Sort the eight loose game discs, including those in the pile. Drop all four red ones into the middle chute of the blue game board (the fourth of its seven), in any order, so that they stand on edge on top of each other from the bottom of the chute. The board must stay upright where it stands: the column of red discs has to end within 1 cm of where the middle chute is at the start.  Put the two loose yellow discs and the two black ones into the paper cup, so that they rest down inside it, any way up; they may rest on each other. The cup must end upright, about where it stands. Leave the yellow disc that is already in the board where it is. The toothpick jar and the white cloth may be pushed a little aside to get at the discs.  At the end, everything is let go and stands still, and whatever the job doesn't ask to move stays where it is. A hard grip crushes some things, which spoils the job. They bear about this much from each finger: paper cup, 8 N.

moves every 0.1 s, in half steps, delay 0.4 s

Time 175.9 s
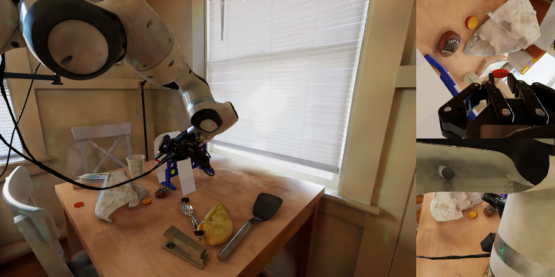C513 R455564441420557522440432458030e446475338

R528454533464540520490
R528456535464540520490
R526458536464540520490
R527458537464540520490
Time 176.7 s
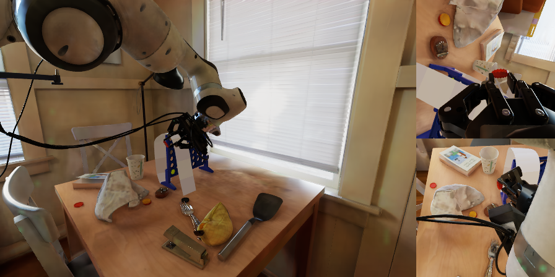C513 R463550449422553534447416510030e445473339

R528472548464542518490
R531476551464544518490
R533480555464546518490
R533484557466546517490
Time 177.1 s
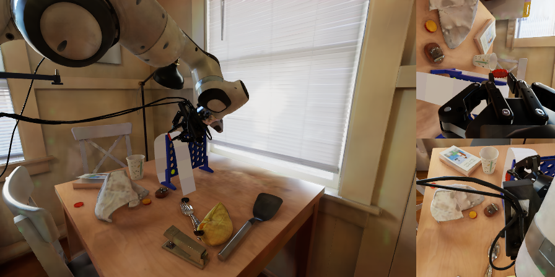C513 R466544453424553539459416534030e443472340

R531486557465546516490
R532488559465546516490
R530490560465546516490
R531492562466546517490
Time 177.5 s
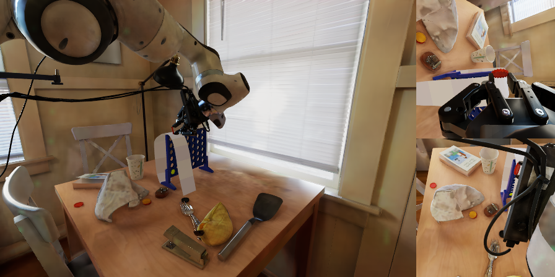C513 R469539458427553543476421556030e442471341

R531494562466546517490
R531498562466546517490
R529502564466546517490
R529506564466546517490
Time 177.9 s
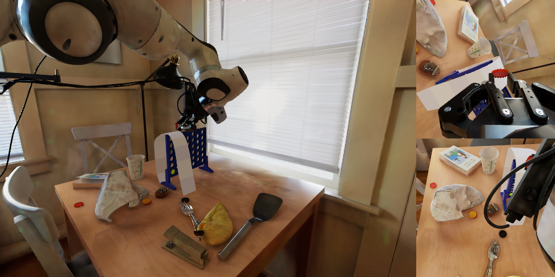C513 R472536465432556548495432573030e440471344

R530510566466546517490
R530514566466544519490
R530518566466544517490
R532524565466544517490
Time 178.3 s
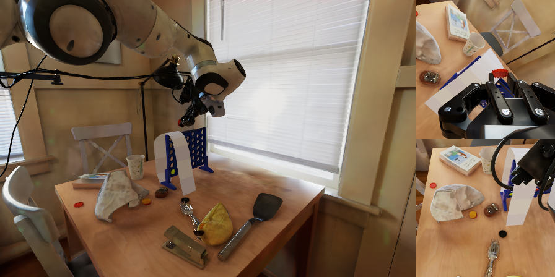C513 R474533471438560550516447583030e438472347

R530530566465544516490
R528534567465544516490
R524532555476532510490
R520538548482526508490
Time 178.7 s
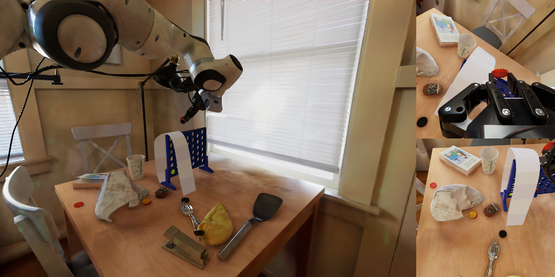C513 R476532477443564552538465586030e437474352

R516542541487520506490
R514544536489516504490
R513542534490514503490
R511540532492514502490
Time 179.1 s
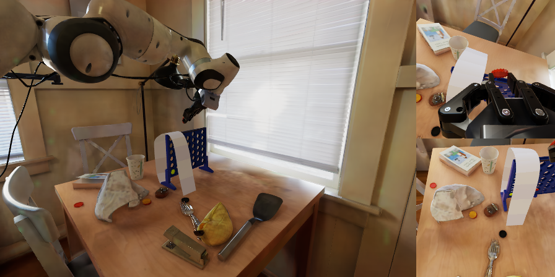C513 R478533483447568551555481582030e436480357

R510538530492512502490
R510536530492512501490
R509536529492512501490
R508532525494510500490
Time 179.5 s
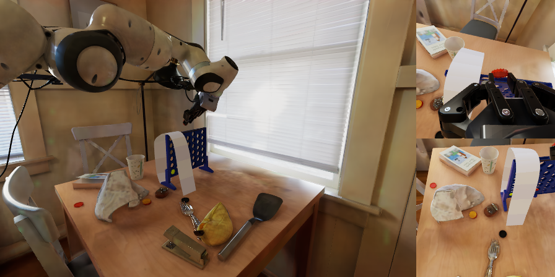C513 R478536486448569551560487579030e436483359

R507528521497506499490
R510524518
R511522515
R509522516
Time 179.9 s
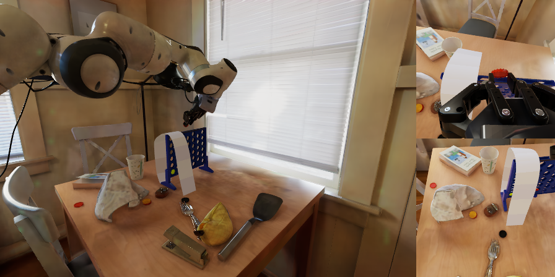C513 R478538488449570551564491576030e436486361

R509522514
R507522515
R506516513
R504508507
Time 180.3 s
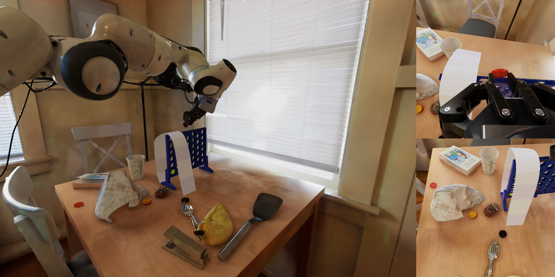C513 R478538489449570551564492576030e436487362

R503500503
R502496499
R501494497
R499496496
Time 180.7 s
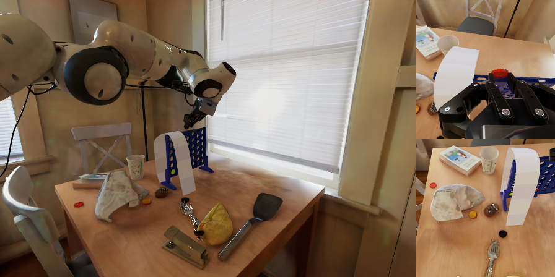C513 R479542491450570551565491575030e436490363

R499498496
R497500497
R497500497
R497500497
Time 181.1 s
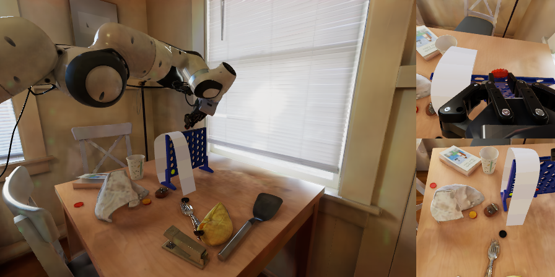C513 R479541491451570552566491575030e436491364

R497500497
R497500497
R499504496
R501506496
R501506496
R499506496
R499508496
R499512496
R499514496
R501516497
R502512499
R503508501
R503504501
R505502503
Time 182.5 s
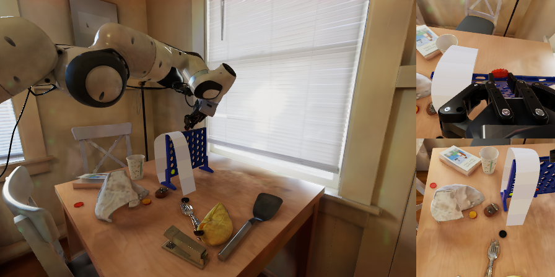C513 R479543491451571551566492575030e436491364

R503500503
hold
hold
hold
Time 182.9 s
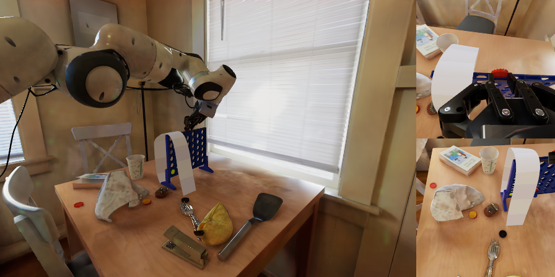C513 R479544490450571550566493575030e436491364

hold
hold
R500500500501500502515
R500500500501500502515
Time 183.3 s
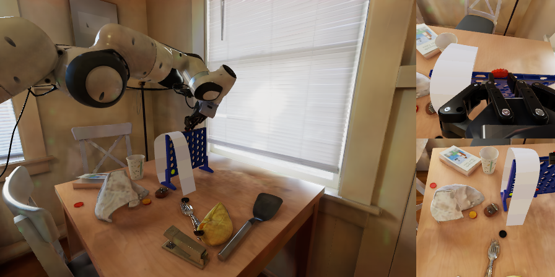C513 R480544491451571551566491575030e436491364

R500498500501500502515
R498498501501500502507
R498496501
R496496501
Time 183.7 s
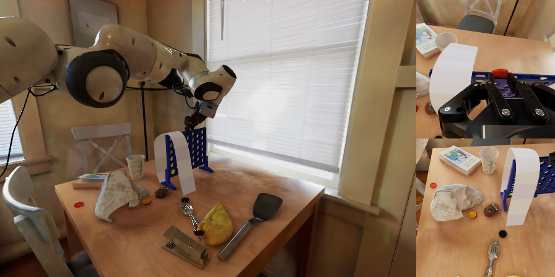C513 R480544491451571551565491575034e436491364

R498496501
hold
hold
hold
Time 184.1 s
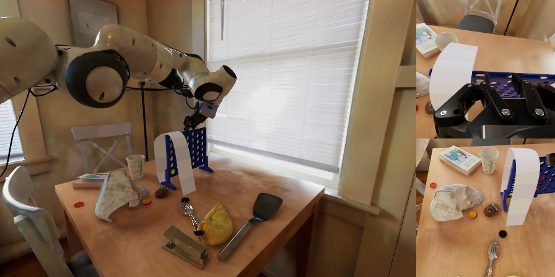C513 R480544491451571551565491575045e436491364

hold
R508482485503492495508
R519464467505482488508
R521466453507468483505
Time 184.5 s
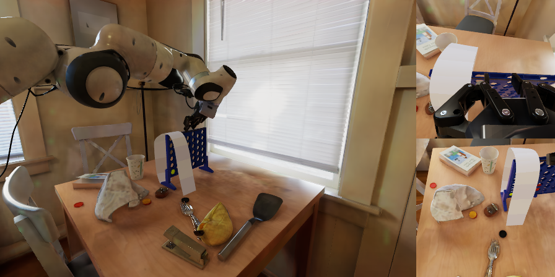C513 R480544491451570551565491575045e436491363

R519474443507460477500
R515494443506454475500
R510510446508452472500
R507522451508452472500e506522504
R505528452508450472500
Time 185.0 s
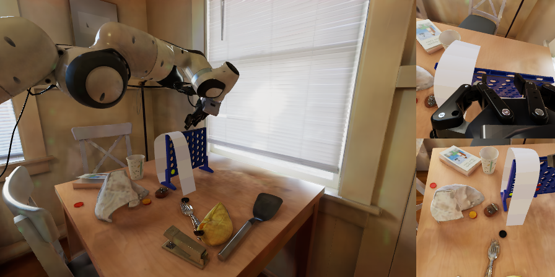C513 R481541488450570550560487579053e437491363

R505530450506450475500
R508530447506450473500
R510532446506450473500
R511534444506450473500
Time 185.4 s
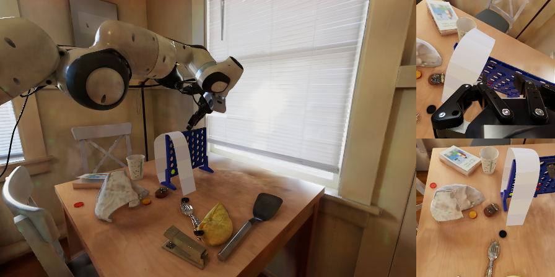C513 R483540480448574542536475590052e438492362

R508536441506448473500
R507538437504448473500
R503540432502448474500
R502536428502448474500
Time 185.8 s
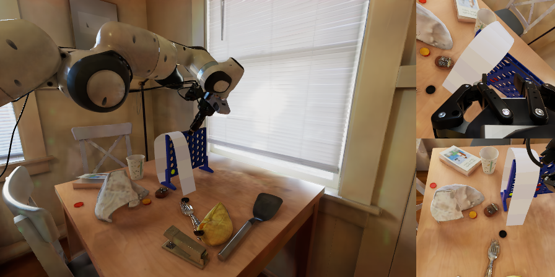C513 R483544474447578534510467594052e439493362

R501532426502448474500
R503530425502448474500
R506532427504448473500
R506536429505450471500
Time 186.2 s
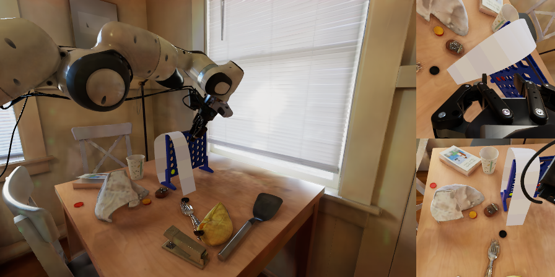C513 R484550468449582526483461591052e439492361

R504540429505450471500
R502540428503448472500
R499540427503448472500
R500540429503448472500
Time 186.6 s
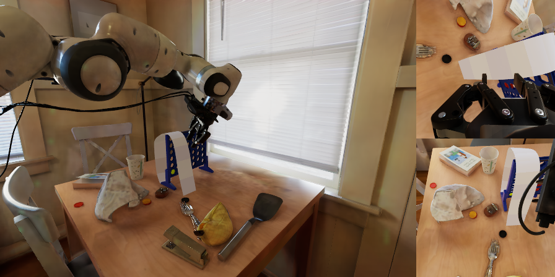C513 R484555461451585518460460583052e439488359

R500542430506448473500
R499544433506448473500
R498546435506448473500
R496546436503448472500
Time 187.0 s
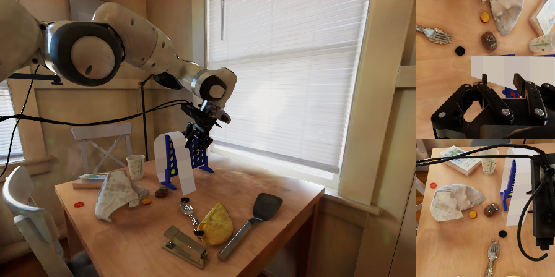C513 R484562454458590510435462565052e437480357

R493546441505448471500
R490546444505448471500
R490546449505446471500
R488546451505446471500
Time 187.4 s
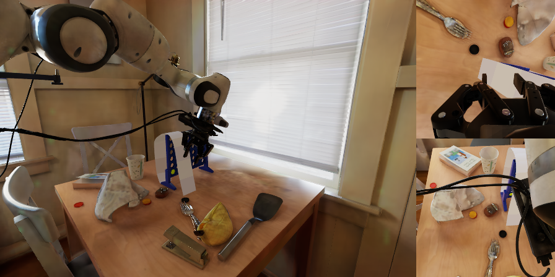C513 R485570448466594505417467545052e435475354

R489546453505446471500e482456472
R488548458505448471500e485460473
R487552460506448473500
R488554464506448473500
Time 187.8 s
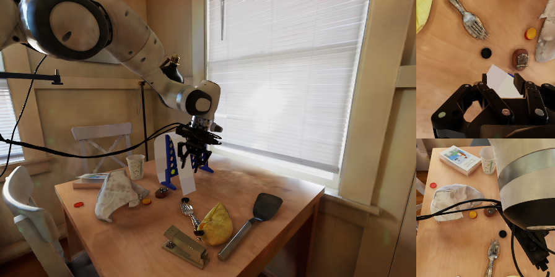C513 R484579443476597501405476522052e433471353

R492536469503460478500
R494530475503470482500
R498522480502478487500
R501520483502480487500
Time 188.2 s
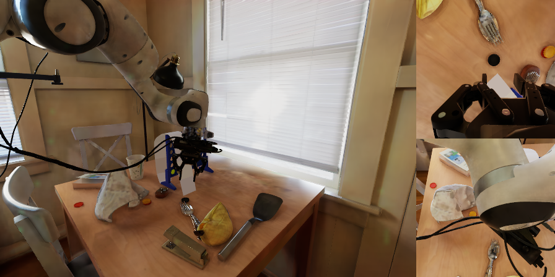C513 R482589440487599499401487497052e432468351

R504520486500484487500
R506518487501486489500
R507518489501488489500
R510518492501488489500
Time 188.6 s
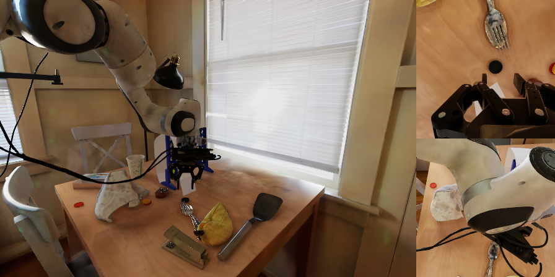C513 R480596438493600500402493484052e432468351

R510520492501488489500
R511522494501488489500
R511518494501490491500
R509512495501492491500
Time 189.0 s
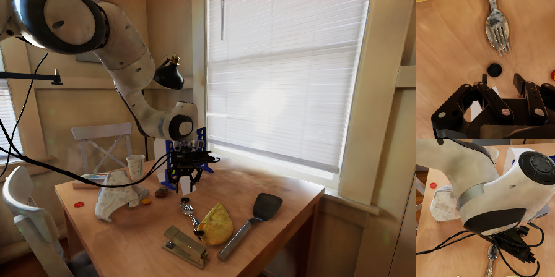C513 R479599437495600499402495479052e432468351

R511506496501492491500
R511502496499494492500
R511500496499494492500
R511500496499494492500
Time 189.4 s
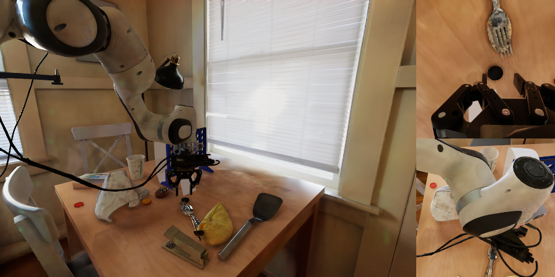C513 R479602436496600500403496476052e433469351

R508498498500496494500
R503498497
R501496497
R501496496
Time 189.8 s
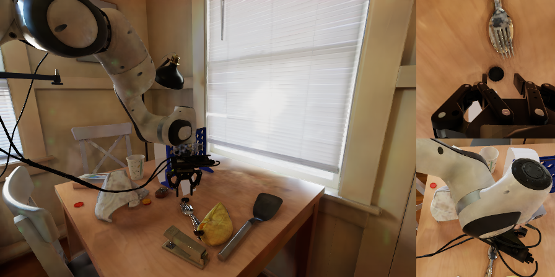C513 R480602436497600500403498475052e433469352

R501494496
R499494496
R499494496
R497496499
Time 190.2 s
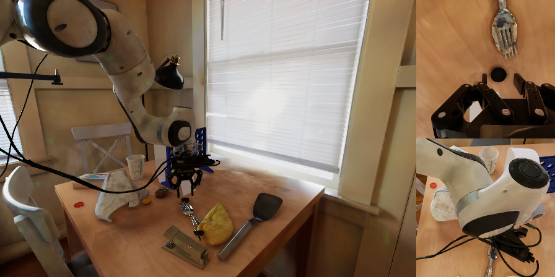C513 R480603436500600500404500474052e432469352

hold
hold
hold
hold
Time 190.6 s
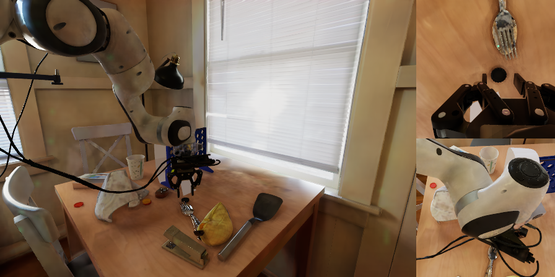C513 R481603436500600500404500474052e432469352

R500508500
R501516502
R501520502
R501526504
R502530506
R503530510
R505528509
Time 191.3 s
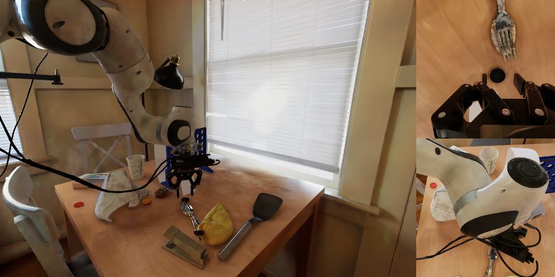C513 R480603435500600500404500473052e432469352

R506526511
R506522511
R506518511
R506516513
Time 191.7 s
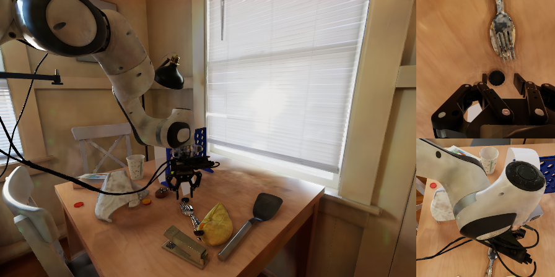C513 R480604435500600499404499474052e432469352

R506514513
R508514512
R508514510
R508514510
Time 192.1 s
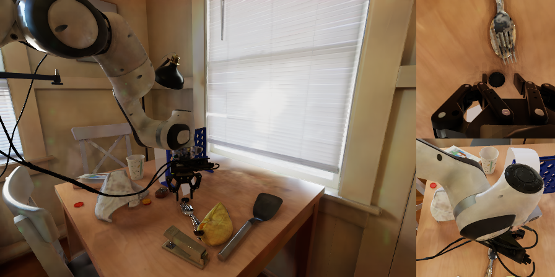C513 R480606435499600499404499473052e433470353

R508510510
R505506509
R504502507
R501498504
hold
R499496498
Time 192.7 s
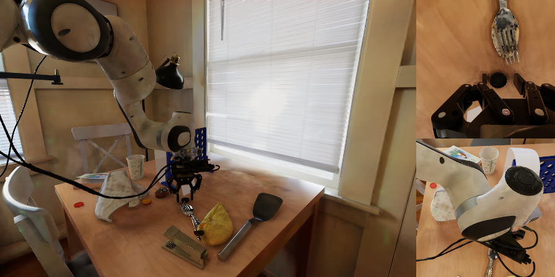C513 R480607435500600500404500473052e433471353

R499498496
R499498496
R498498494
R499498496
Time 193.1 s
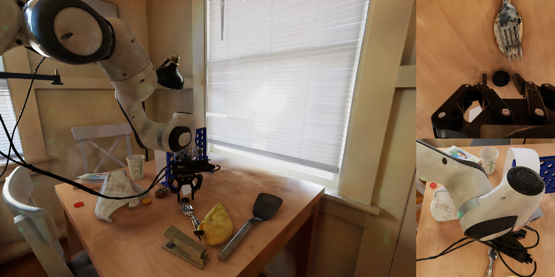C513 R481608436500600500404500474052e434472354

R499498496
R497498497
R497498497
R497498497498500501460
R497498497498500501460
R497498497498500501460
R499498496500500500462
R497498497500500500470
R497498497500500500470
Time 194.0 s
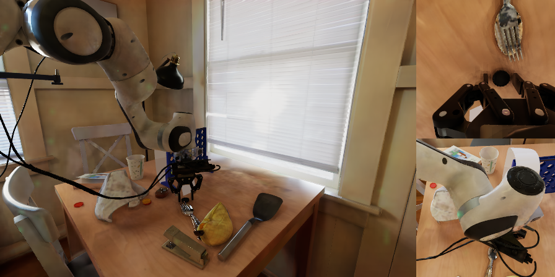C513 R481608437500600500403500474048e434472354

R497498497500500500470
R497498497
R497498497
R497498497
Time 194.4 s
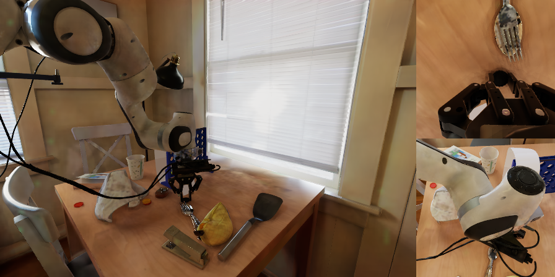C513 R481608436500600500403500474031e433472354

R497498497
R492472496500496500490
R486444496502494499490
R460414498505484496490
R432392499509472495490
R403388504509462495490
R385392510509456495490
R392414518507458496490
R406434527506460498490
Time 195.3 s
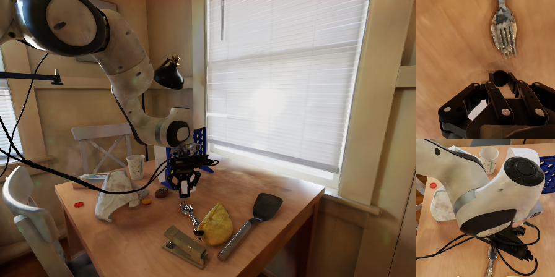C513 R478601437501600501404501471031e431468352

R421450534504464499490
R450470527502474499490
R454474534502474499490
R451474543500472500490
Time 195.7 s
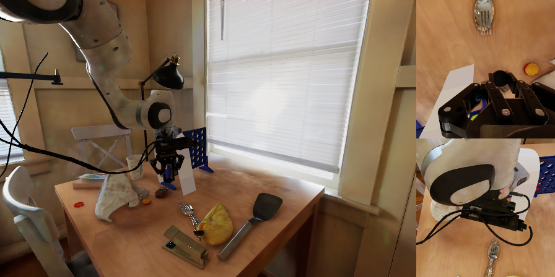C513 R464588440503600504410504456031e423457347

R442470555500470500490
R455474548500476500490
R455472557502476499490
R455472563502474499490
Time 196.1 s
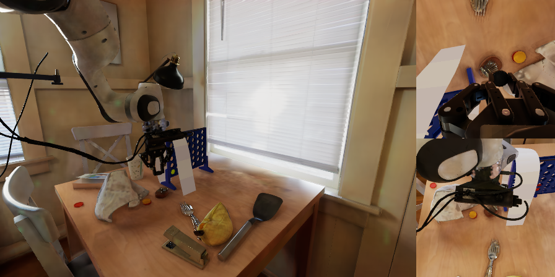C513 R452581444503600505418505443031e418453346

R448470574500470500490
R462476563500476500490
R460482570501476502490
R458486577501474502490
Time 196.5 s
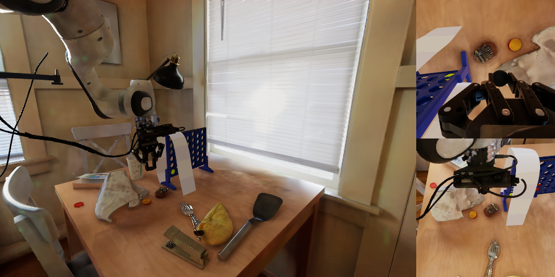C513 R443578450503600505425506434031e415453348

R451488588501470504490
R462494578501476504490
R462496582499476504490
R461498586499474504490
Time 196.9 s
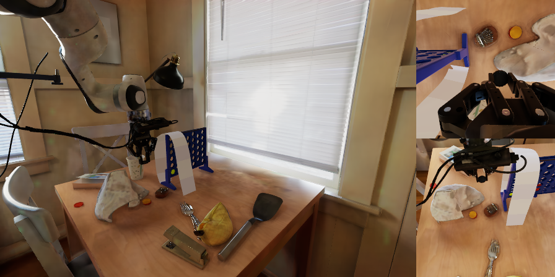C513 R435574456505600504433506426031e413453350

R454496599499470504490
R465498585500476506490
R464500590498474507490
R467502593498472507490
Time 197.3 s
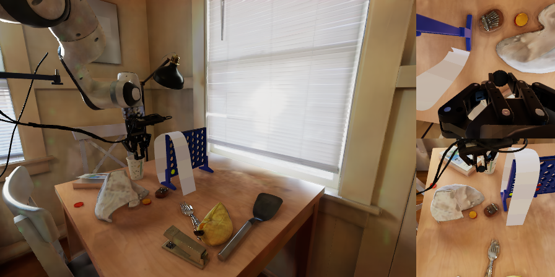C513 R428571464505600504441506419031e412456354

R468504597498470507490
R472506589499474509490
R478514581499476509490
R484520575499478509490
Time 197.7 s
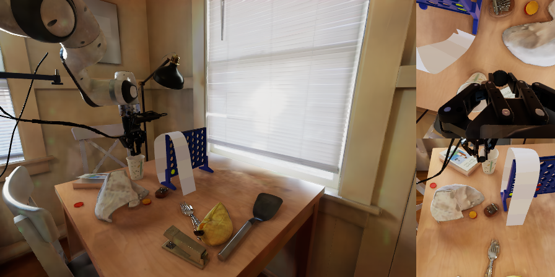C513 R421570472505600502451505413031e411460360

R490522566499480509490
R493522561501484508490
R495522554501486508490
R495518550500488506490
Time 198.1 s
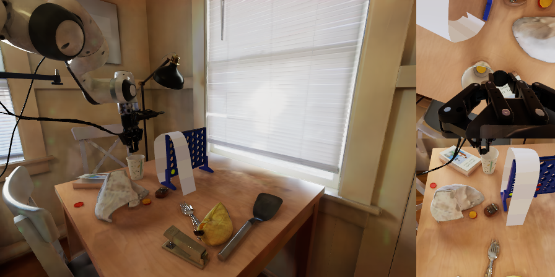C513 R416569481504600501462502408031e410466366

R496516546500488506490
R495516544500488506490
R495516544501488508490
R498514539501490508490
